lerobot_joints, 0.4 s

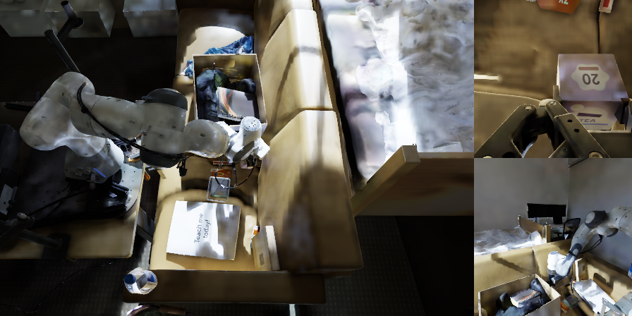R joints -21 74 27 -96 -62 154 41, 571 112 -225, 0 6 -100, -11 99 6, 51. Camera 508 -536 1063, 1 46 -89, 100 -2 0
{"j1.pos": -21.4, "j2.pos": 73.8, "j3.pos": 26.9, "j4.pos": -96.3, "j5.pos": -61.8, "j6.pos": 153.9, "j7.pos": 41.0, "grip.pos": 58}

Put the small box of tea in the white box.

{"j1.pos": -26.2, "j2.pos": 60.6, "j3.pos": 32.0, "j4.pos": -108.5, "j5.pos": -57.8, "j6.pos": 150.9, "j7.pos": 42.9, "grip.pos": 57}
